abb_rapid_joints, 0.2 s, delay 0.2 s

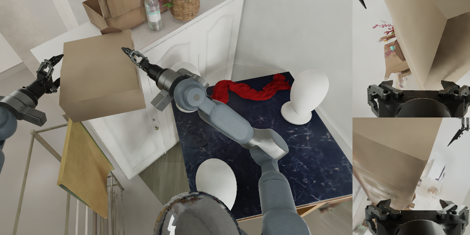R joints 12 73 -12 97 -55 -3 -51, 671 97 582, 82 57 -4, -20 36 91, 100. L joints 92 26 -66 -81 -1 -25 3, 694 338 576, 86 -49 -13, 6 36 -93, 100. Camera -8 8 1117, 58 -4 -82, -17 -98 -8
T_ROB_R: MoveAbsJ [11.5,72.9,-12.4,97.0,-55.1,-3.0,-50.6], vmax, fine, tool0;
T_ROB_R: g_MoveTo 100.0;
T_ROB_L: MoveAbsJ [91.7,25.9,-66.2,-81.0,-1.1,-25.2,2.6], vmax, fine, tool0;
T_ROB_L: g_MoveTo 99.6;

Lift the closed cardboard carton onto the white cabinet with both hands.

T_ROB_R: MoveAbsJ [13.4,75.2,-14.5,92.9,-53.6,-1.8,-46.0], vmax, fine, tool0;
T_ROB_R: g_MoveTo 95.4;
T_ROB_L: MoveAbsJ [93.9,28.5,-67.6,-78.3,-2.5,-27.5,-0.3], vmax, fine, tool0;
T_ROB_L: g_MoveTo 95.4;
